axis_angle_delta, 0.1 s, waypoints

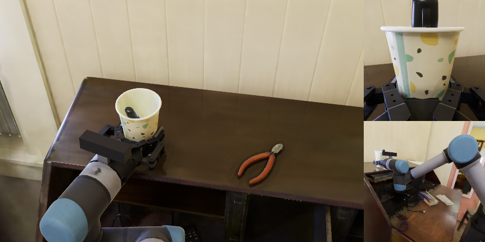R 811 216 37, 97 -21 -13, -21 -98 0, 65. Camera 164 -12 766, 68 15 -72, 21 -98 -1

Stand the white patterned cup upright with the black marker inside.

position: 0.0 0.0 -0.5; rotation: 0.28 0.38 0.88 0.4; gripper: 8.5
